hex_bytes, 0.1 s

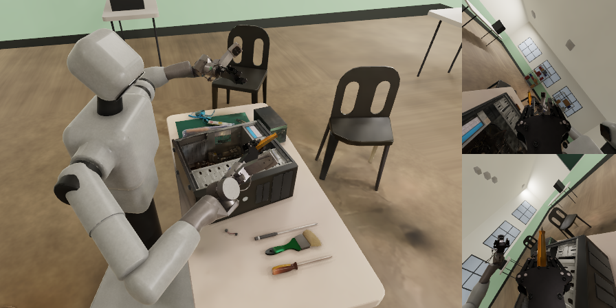R 96 665 840, 48 1 88, 55 78 -31, 23. L 37 541 1117, 64 -17 -75, -51 -83 -24, 34. Camera 959, -1 64 77, 100 1 0

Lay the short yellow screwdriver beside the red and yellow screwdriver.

81B88F7A27947F47C8FF3801803803800800800804
